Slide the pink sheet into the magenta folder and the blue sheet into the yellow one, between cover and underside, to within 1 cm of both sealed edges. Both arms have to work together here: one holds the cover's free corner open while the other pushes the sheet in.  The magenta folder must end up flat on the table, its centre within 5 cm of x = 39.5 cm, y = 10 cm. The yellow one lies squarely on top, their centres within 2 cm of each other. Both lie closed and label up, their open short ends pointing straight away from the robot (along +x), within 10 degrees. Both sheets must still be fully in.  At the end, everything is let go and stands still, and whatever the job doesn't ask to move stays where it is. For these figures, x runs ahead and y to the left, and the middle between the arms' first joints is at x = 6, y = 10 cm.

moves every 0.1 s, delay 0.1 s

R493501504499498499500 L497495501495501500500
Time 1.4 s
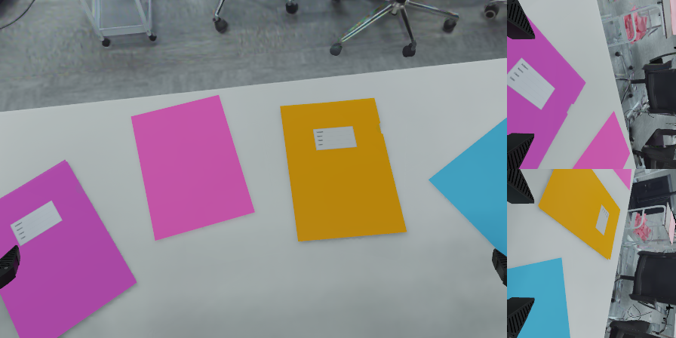C567 R612663292460557572588500548108e595639172 L389668293522560577596501472108e417649179

R487502508499495498500 L495490502491502499500
R471504519498489495495 L490477507482505499489
R459506526496485493495e541489515 L485470509474506498489
R447506533495482492491e551489527 L479470512476500498481
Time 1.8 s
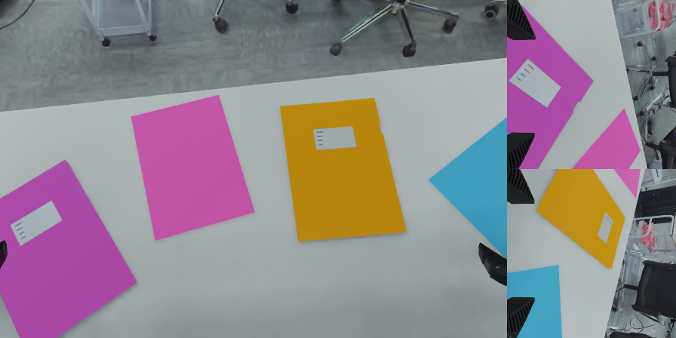C567 R605664297457561567583497556106e600638175 L386663294527574562595492469105e404641185

R443510532494480491493 L479482511478494497485
R441508535495479491490 L481502511489482496482
R442507535495479491493 L478517511501475497488
R466503522498487494495 L494515506502483498493
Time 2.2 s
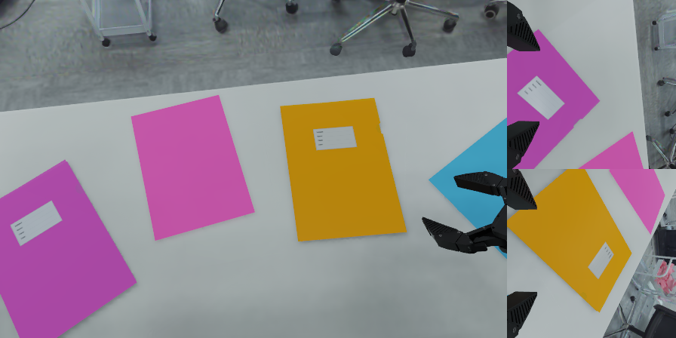C567 R583668310449571549564494576097e619634193 L376659298522584549597482487084e387625200

R466503522498487494494 L492514506503477499489e496491481
R455508529496484492495 L481521508505463501491e514518484
R444506536495480491491 L477533508508453499486e540549488
R445506537495480490493 L474538509511445498490e564569492
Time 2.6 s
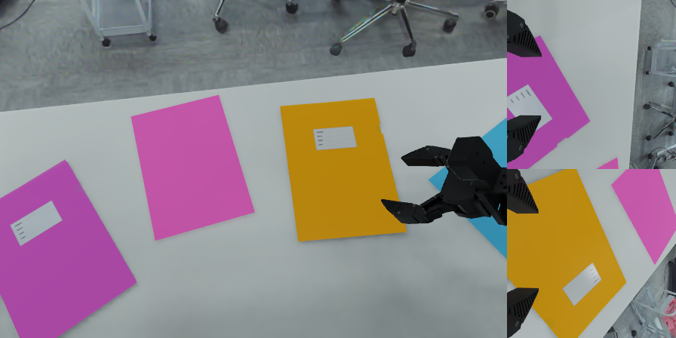C567 R565671319448578534546493589090e627630219 L373666301513582556598481506073e391631197

R447505539496480490491 L470539510511446498490e565566492
R446505539496480490493 L468541508510448497493e562557492
R444505541496479490491 L467539505506459495495e543537493
R440504541496479490493 L472536503503474495500e521517496
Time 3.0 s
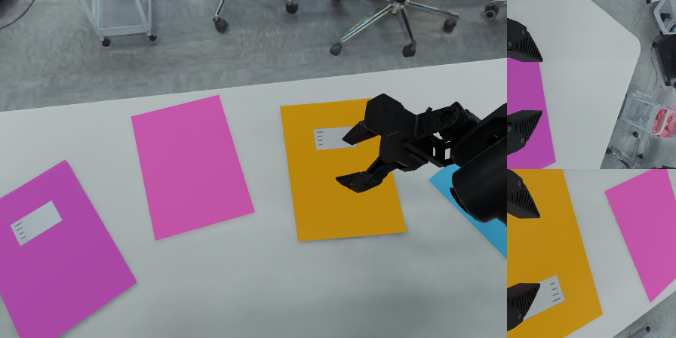C567 R541676333453588510515496599079e618624256 L362677306480574565583478552061e403644195

R446505539497482491492 L487524503500493497500
R452507534498485493495 L493509504
R464512527498491495500 L496504502
R471516521499495497500 L499501501
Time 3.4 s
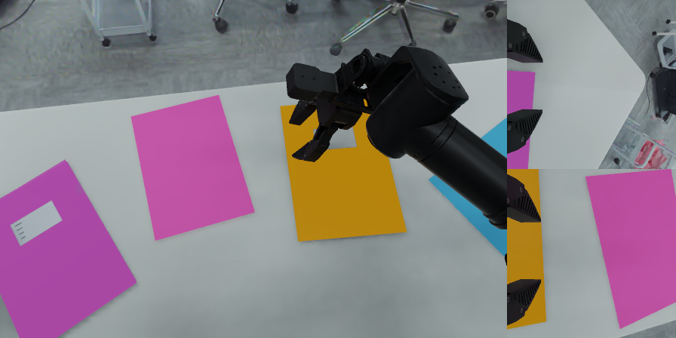C567 R523679345461592498495499600072e599621275 L358684307478574563579475557060e407647195

R479518516
R482518512
R489513508 Le495496497
R493509505 Le495496496
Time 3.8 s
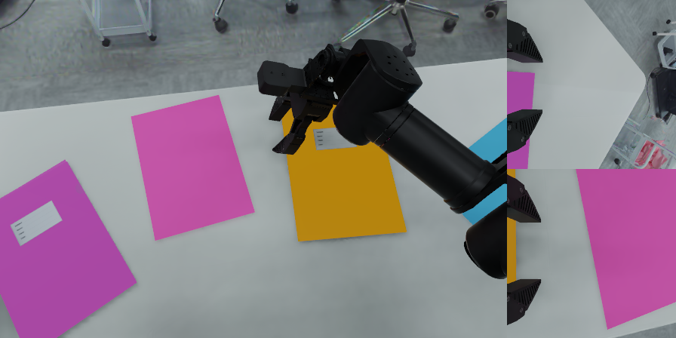C567 R514686350462593497492500600072e587621280 L358683307478574564579475556060e407647195

R497504503 L500503498
R499501501
hold
hold
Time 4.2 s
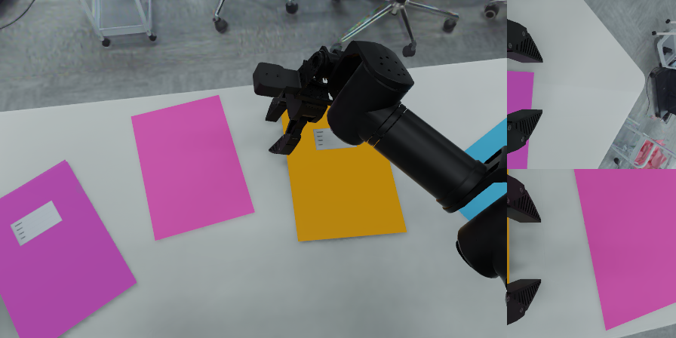C567 R513688351462593497492500600072e585622280 L358684307478574563579475556060e406646194

hold
hold
hold
R500501501
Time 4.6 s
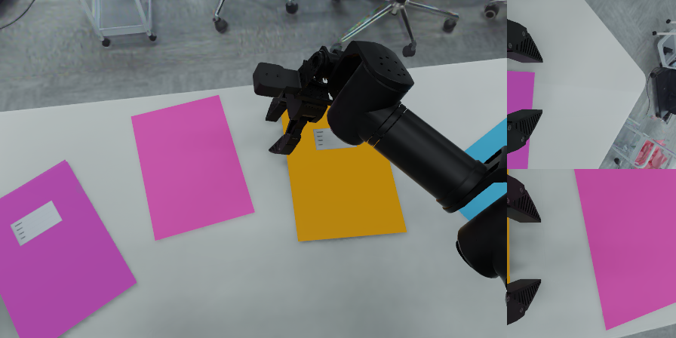C567 R513688351463593497492500600072e585622280 L358684307478574563579475556060e406646194

R500503501
R500505500
R500506499
R500505498
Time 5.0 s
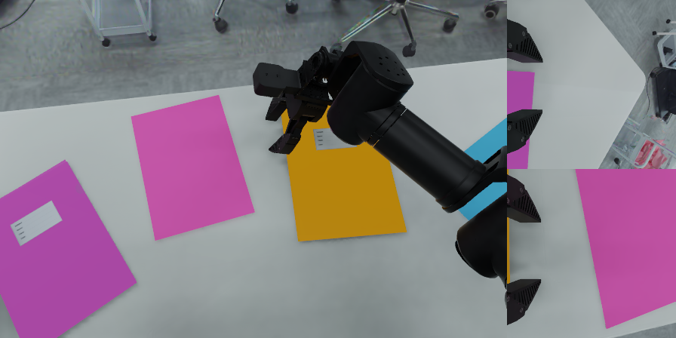C567 R513689352463593497492500600072e585622280 L358684307478574563579475556060e406646194

R501505499
R501506499
R501507499
R500507499
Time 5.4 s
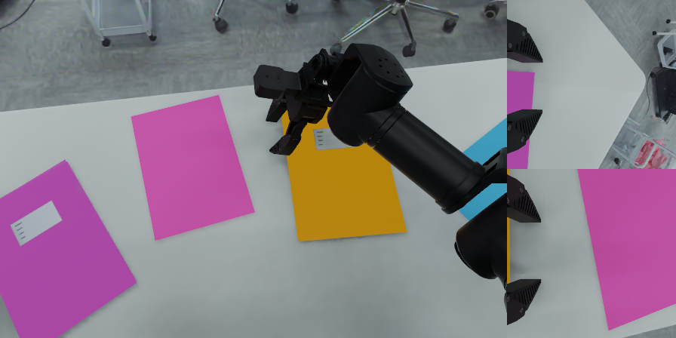C567 R513690352463593497492500600072e585622280 L358684307478574563579475556060e406646194

R500505499
R500505498
R500505498
R500504499
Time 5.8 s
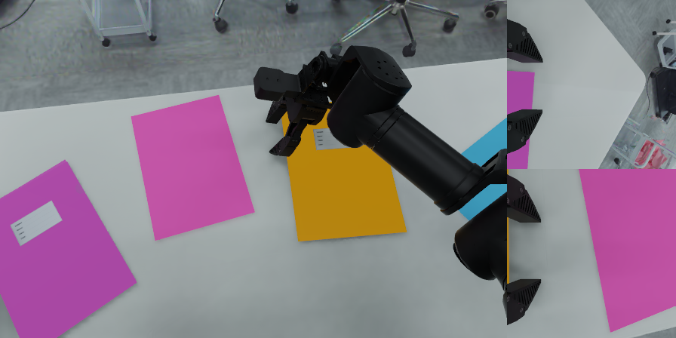C567 R513692352463593497492500600072e584623280 L358684307478574563579475556060e406646194

R500505499
R500506499
R500507498
R500507499
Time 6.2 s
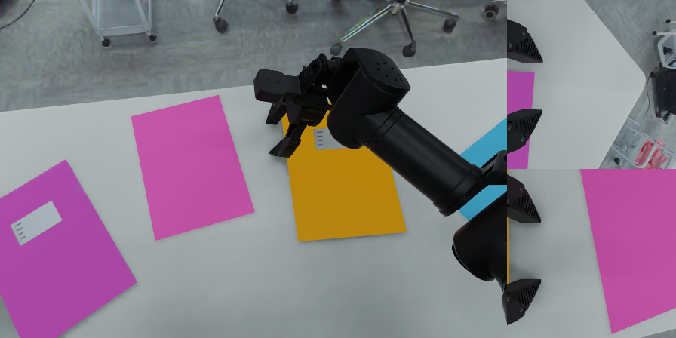C567 R513692352462593497491499600072e584623280 L358684307478574563579475556060e406646194

R500507498
R500500500500500500500
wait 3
L500502500
L500504500
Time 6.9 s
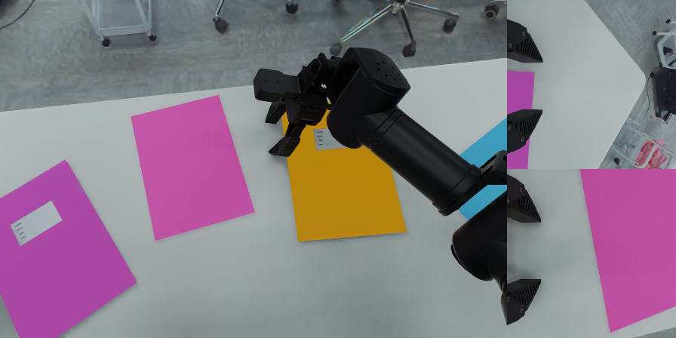C567 R513692352462593498491499600072e584623280 L358684307478574563579475557060e406646193

L501506500
L501505500
L502505500
L501506500
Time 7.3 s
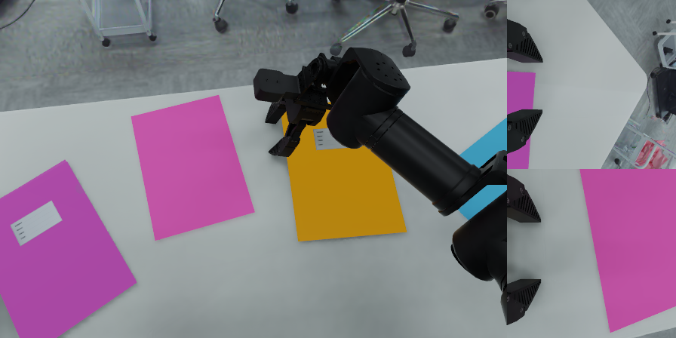C567 R513692352462593498491499600072e584623280 L358685307478574563579476557060e406646193

L502507500
L501506500
L501505500
L501505500
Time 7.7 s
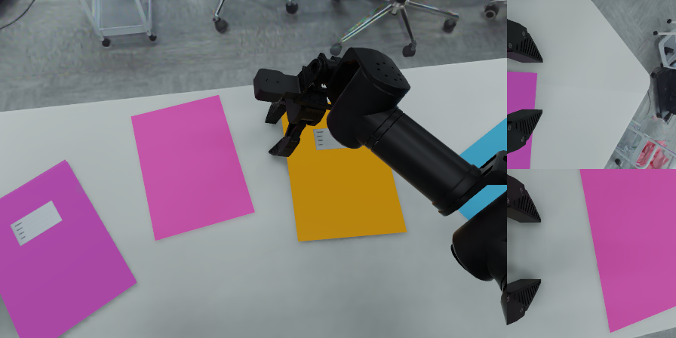C567 R513692352462593498491499600072e584623280 L358687307478574563579475556060e407646193

L501506500
L501506499
L500500500
L500500500500500500500
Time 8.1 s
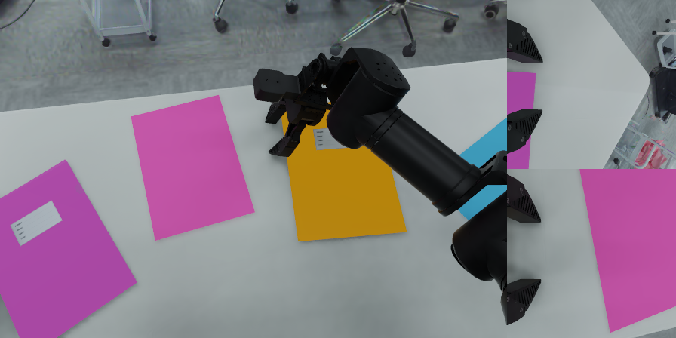C567 R513692352462593498491499600072e584623280 L358688308477574564579475556060e407646193

hold
hold
hold
hold
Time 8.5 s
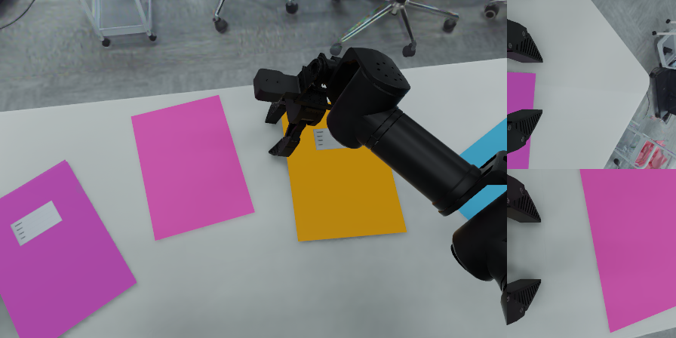C567 R513692352462593498491499600072e584623280 L358688308477573564579475556060e407646193

R502500499 L503500500
R505500498 L505500500
R511499497499501500500 L510499503499501500500
R517499498499502499500 L514499506499502500500
R519499499500503500500 L518499509499504499500
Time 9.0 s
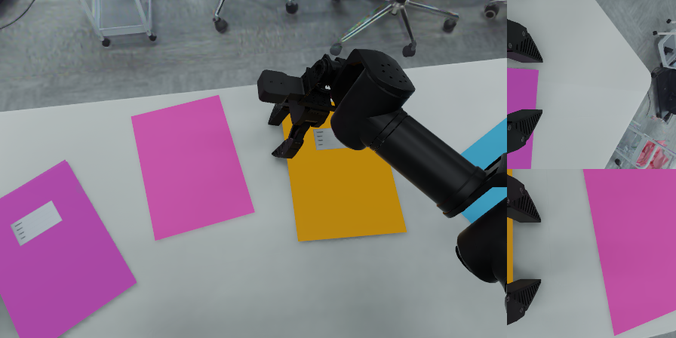C567 R516693351463593497492500600072e587624279 L361688309478574563579476556060e407647193

R519498499500504500500 L519499510500505500500
R520499499500505500500 L519499511500506500500
R519499498500505500500 L519499510500507500500
R519499498500504500500 L519499510500507500500
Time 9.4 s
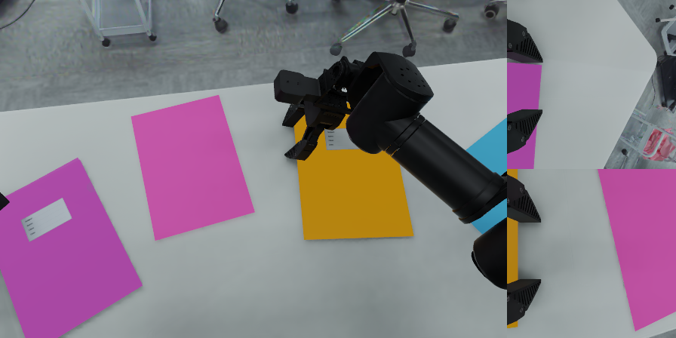C567 R524692350463593499498501600072e592624276 L368688313483574565583475549060e407647195

R519499497501504500500 L519499509500506500500
R519499497501505500500 L520499509500506500500
R518499497500505500500 L521499508500507500500
R518498497500504500500 L520499508500507501500
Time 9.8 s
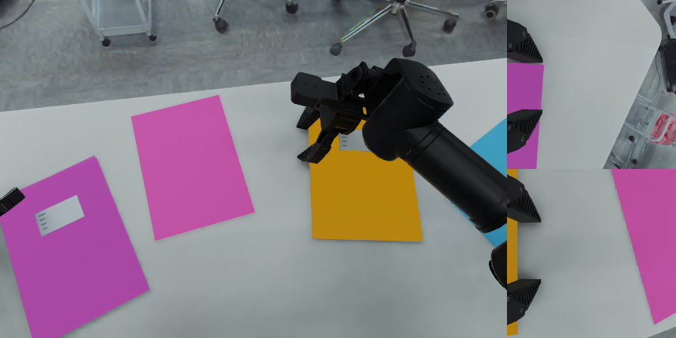C567 R531693348463593501504501600072e598625273 L376688316489574566587475542060e406646196

R519498496500504501500 L519499507500506501500
R518499496501505501500 L521499507500507500500
R518499497501505500500 L521498507500507500500
R513499497500503500500 L520499506500506500500
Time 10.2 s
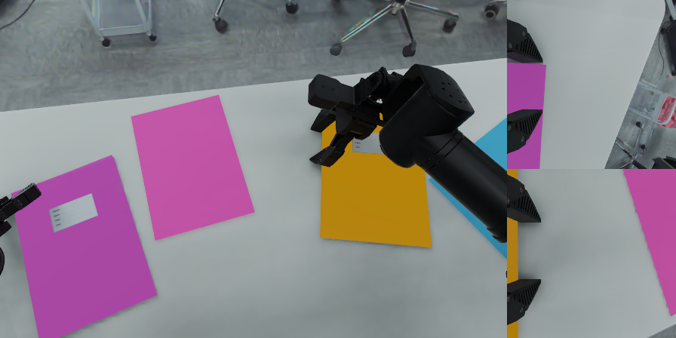C567 R538693347463593503510501599072e603626269 L384688319495575566591475534060e405646197

R511498498500503500500 L520498506501506500500
R506498499 L520499505500507501500
R502499501 L520499505500507501500
R500499502 L521498504500506500500
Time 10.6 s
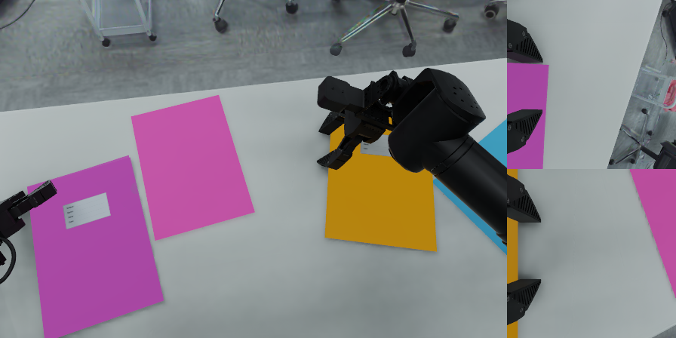C567 R541693346463593504513501599072e606626268 L392688321501574567593476526060e404645198

R500498502 L521498504500506500500
R500498502 L521498504500507500500
R500499502 L520499503500507500500
R500499502 L515499502501505501500
